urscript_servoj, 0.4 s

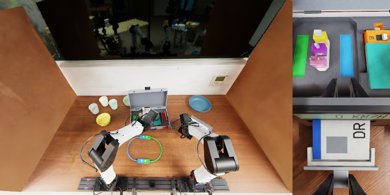R joints 5 92 48 -30 16 44, 317 -269 39, 28 -25 -93, -66 -75 0, 14. L joints -39 99 68 -23 -29 -34, 388 41 132, 69 5 -72, 8 -100 1, 15. Camera -75 20 878, 68 2 -74, 1 -100 -2
servoj([0.0794, 1.6078, 0.8365, -0.5187, 0.2823, 0.7636]) # right
rq_move(217) # right
servoj([-0.6890, 1.7284, 1.1890, -0.3978, -0.5063, -0.5918]) # left
rq_move(215) # left

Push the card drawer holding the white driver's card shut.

servoj([0.0043, 1.6857, 0.9257, -0.5144, 0.2636, 0.6847]) # right
rq_move(236) # right
rq_move(217) # left
